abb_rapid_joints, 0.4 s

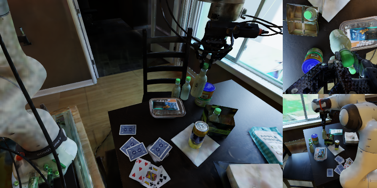R joints -33 19 26 -96 -8 113 -54, 632 -113 344, -2 3 -100, -76 65 3, 25. Camera 161 -405 629, 38 66 -65, 85 -52 -3
MoveAbsJ [-33.5,19.5,26.3,-95.8,-7.9,112.6,-53.9], vmax, fine, tool0;
g_MoveTo 25.5;

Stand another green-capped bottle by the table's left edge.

MoveAbsJ [-34.3,5.2,28.0,-114.2,-3.0,119.5,-52.1], vmax, fine, tool0;
g_MoveTo 0.4;
